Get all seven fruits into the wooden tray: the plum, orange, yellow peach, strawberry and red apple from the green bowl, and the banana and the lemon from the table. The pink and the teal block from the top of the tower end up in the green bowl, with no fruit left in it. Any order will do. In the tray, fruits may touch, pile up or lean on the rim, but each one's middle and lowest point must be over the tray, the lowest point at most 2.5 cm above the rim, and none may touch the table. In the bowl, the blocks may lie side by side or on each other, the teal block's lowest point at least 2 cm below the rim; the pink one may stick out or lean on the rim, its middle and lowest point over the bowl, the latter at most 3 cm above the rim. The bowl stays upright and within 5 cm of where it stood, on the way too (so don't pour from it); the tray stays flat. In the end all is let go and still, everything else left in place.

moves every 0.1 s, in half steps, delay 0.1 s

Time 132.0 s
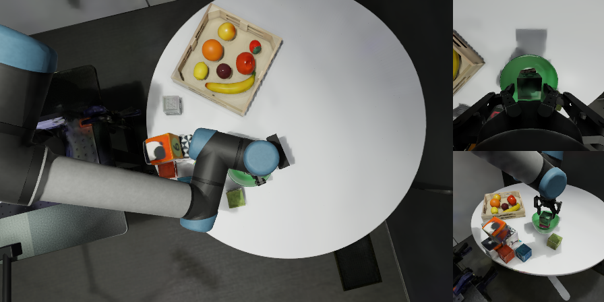C585 R516721256499600500539500408068

R503456501
R503452501
R503450501
R503446501
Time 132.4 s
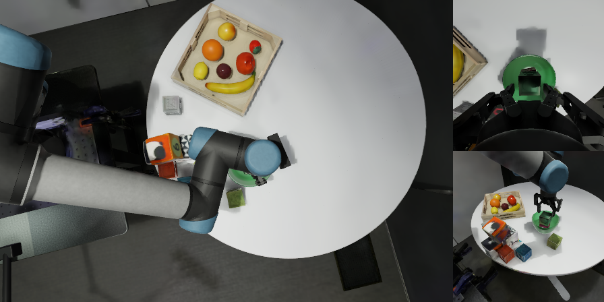C585 R516717256499600500539501408068

R503442501
R503450501
R503450501499500498518
R503448501499500498518
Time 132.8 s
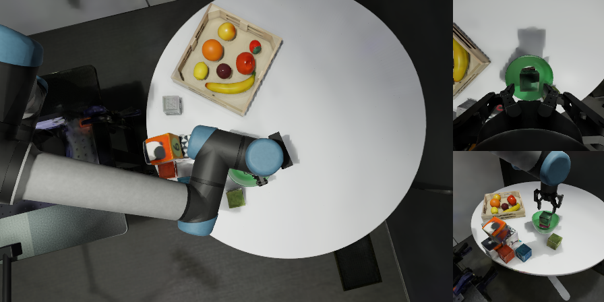C585 R516712256499600500539501408068

R503446501499500498518
R503442501499500498518
R503450501499500498508
R503450501
